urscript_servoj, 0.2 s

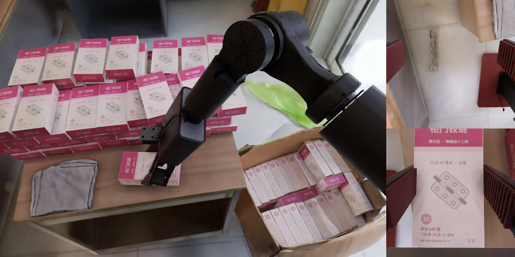R joints -40 94 75 -61 42 81 -48, 457 109 548, -2 45 -89, 100 2 -1, 60. L joints 52 72 -96 -114 -47 141 -49, 372 464 682, 1 -1 -100, 0 -100 1, 86. Camera 221 -10 1075, 54 5 -84, 6 -100 -3
servoj([-0.7028, 1.6426, 1.3064, -1.0566, 0.7411, 1.4113, -0.8429]) # right
rq_move(75) # right
servoj([0.9022, 1.2581, -1.6738, -1.9946, -0.8193, 2.4689, -0.8492]) # left
rq_move(0) # left

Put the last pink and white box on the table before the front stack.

rq_move(91) # right
